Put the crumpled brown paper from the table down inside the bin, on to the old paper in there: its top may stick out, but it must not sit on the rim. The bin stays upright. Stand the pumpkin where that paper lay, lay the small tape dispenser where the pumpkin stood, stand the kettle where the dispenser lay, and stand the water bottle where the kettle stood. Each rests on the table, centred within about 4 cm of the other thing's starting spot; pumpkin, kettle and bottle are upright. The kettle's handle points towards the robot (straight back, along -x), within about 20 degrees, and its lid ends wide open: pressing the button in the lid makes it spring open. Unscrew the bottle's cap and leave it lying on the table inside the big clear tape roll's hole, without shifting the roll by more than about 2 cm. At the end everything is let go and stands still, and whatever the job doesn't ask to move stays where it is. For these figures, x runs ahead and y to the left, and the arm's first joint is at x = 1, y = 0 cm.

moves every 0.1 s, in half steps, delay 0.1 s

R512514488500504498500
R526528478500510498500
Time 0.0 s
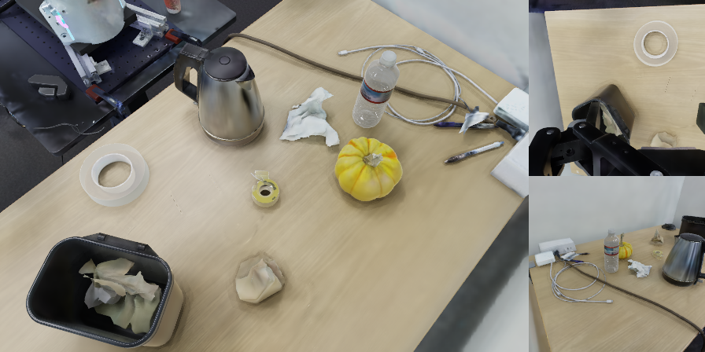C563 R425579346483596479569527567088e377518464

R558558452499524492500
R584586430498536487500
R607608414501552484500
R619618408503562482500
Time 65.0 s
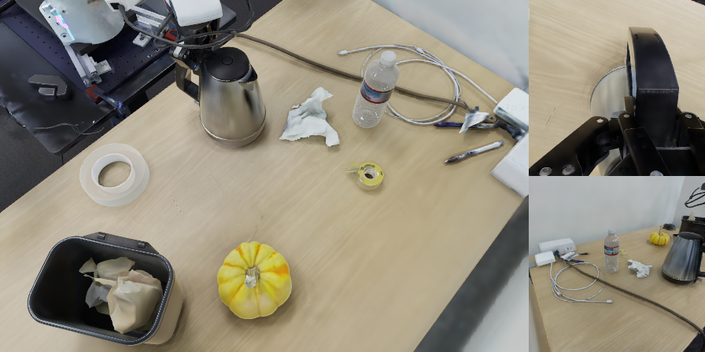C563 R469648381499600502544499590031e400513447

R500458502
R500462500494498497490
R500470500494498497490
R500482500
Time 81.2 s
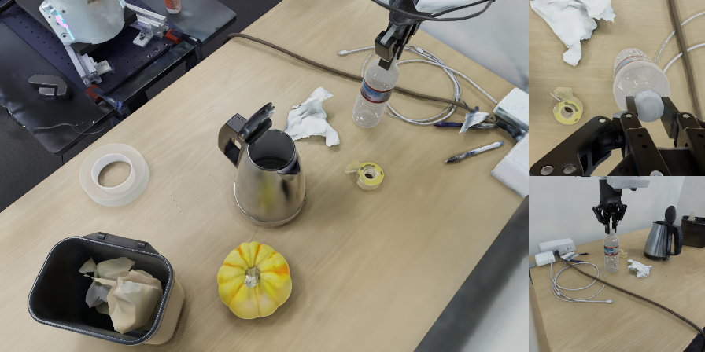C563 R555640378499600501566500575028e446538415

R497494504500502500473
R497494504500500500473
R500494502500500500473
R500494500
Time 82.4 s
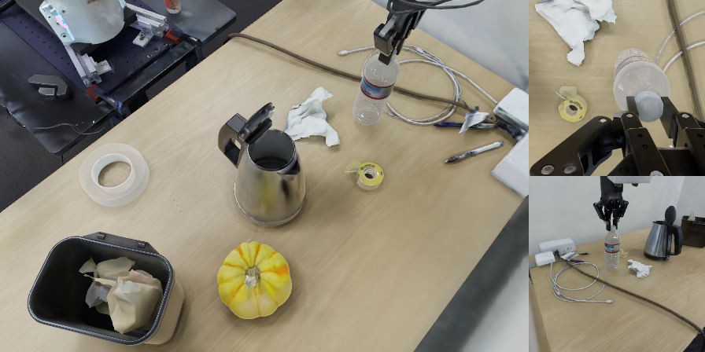C563 R553635378499600499568501573027e444535417

R426378505504538501490
R393408509506544499490
R364440512506548499490
R345478512506552499490
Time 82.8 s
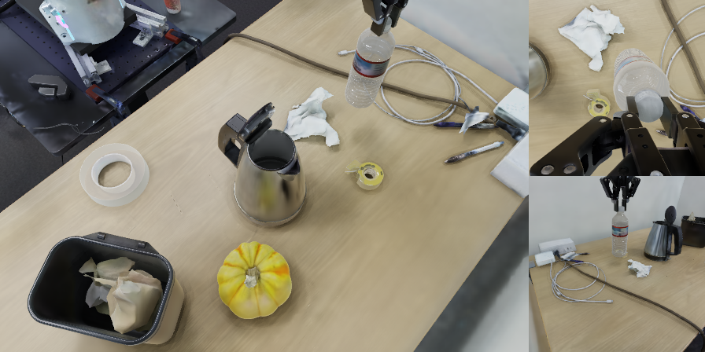C563 R544618377499600498581502559027e435527422

R337500513504556499490
R341514512503558496490
R347520513503558494490
R351520513503558494490
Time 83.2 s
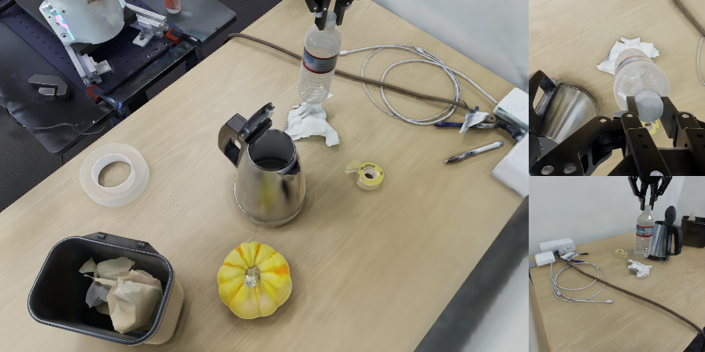C563 R521618377497600499594504534027e420518431

R353520512503558492490
R356522510501554492490
R360524511499552492490
R368536510499548494490
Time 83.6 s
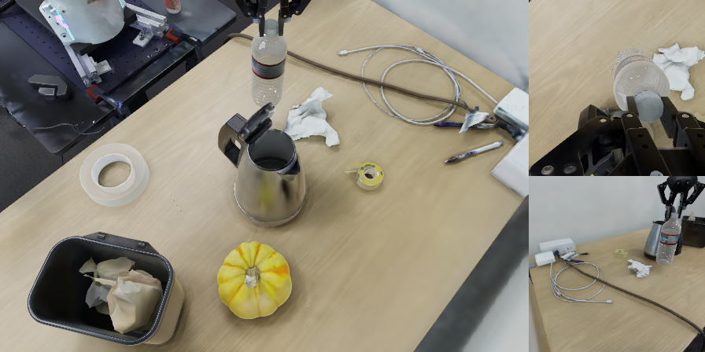C563 R498623378496600500600504505027e407514439

R374544509499544494490
R409552508499534492490
R440556503499526492490
R477544502499516492490
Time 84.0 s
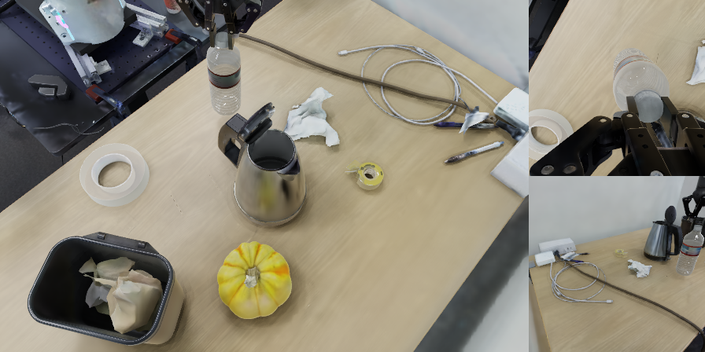C563 R478632379497600500599503485027e397513446

R500532498501508494490
R513516494501504494490
R520506491
R522500490
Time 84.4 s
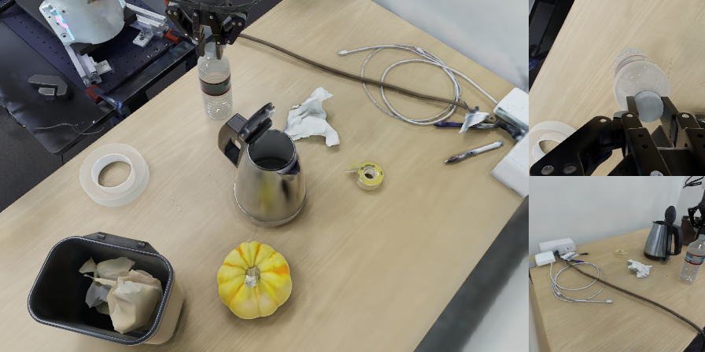C563 R474638381498600500598502480027e396513447

R523498488
R523498488
R522498490
R518502491
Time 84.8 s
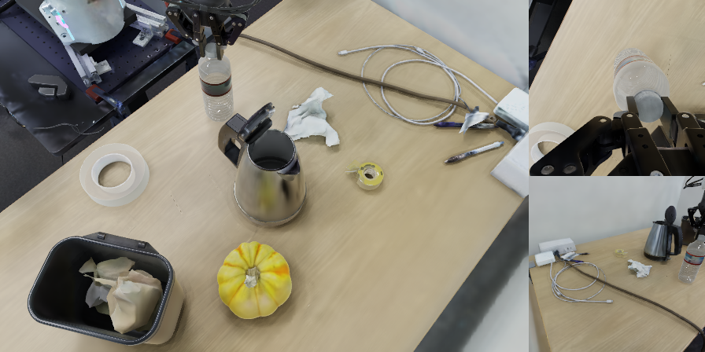C563 R474638381499600500598501480027e396513447

R514508492
R506512499504498503490
R499516504505498505490
R500512502503498505490
